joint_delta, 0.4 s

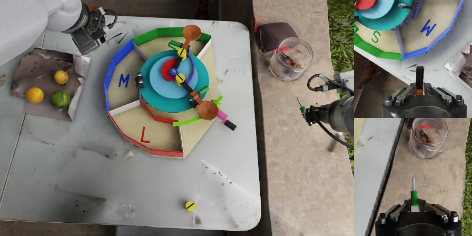R joints -75 -48 19 115 125 -27 1, 454 -373 127, 40 3 -92, 24 -97 8, 14. L joints 102 69 -52 -85 -19 -15 33, 657 216 195, 47 0 -88, -48 84 -26, 14. Camera 122 -27 896, 37 1 -93, 4 -100 0

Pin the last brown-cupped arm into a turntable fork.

R500500500500500500500486 L511538470540269663597486
